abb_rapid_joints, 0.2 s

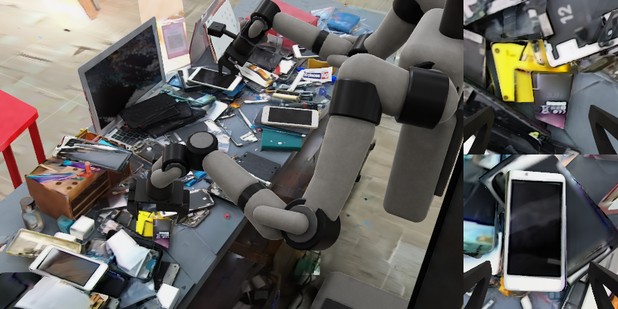R joints -21 10 1 -87 -5 73 -17, 608 -268 104, 52 -3 -86, 10 -99 10, 89. L joints -6 42 -15 -114 -47 53 -81, 470 299 56, 16 -1 -99, -84 -52 -13, 86. Camera -116 999 1002, 37 -66 -65, -87 -49 0
T_ROB_R: MoveAbsJ [-20.8,10.4,1.3,-87.4,-5.0,72.7,-17.2], vmax, fine, tool0;
T_ROB_R: g_MoveTo 89.2;
T_ROB_L: MoveAbsJ [-6.2,42.4,-14.8,-114.4,-47.1,53.5,-81.2], vmax, fine, tool0;
T_ROB_L: g_MoveTo 86.5;

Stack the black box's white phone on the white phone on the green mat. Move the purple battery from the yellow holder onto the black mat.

T_ROB_R: MoveAbsJ [-20.0,10.4,1.1,-87.2,-5.1,71.4,-17.1], vmax, fine, tool0;
T_ROB_R: g_MoveTo 89.8;
T_ROB_L: g_MoveTo 86.9;
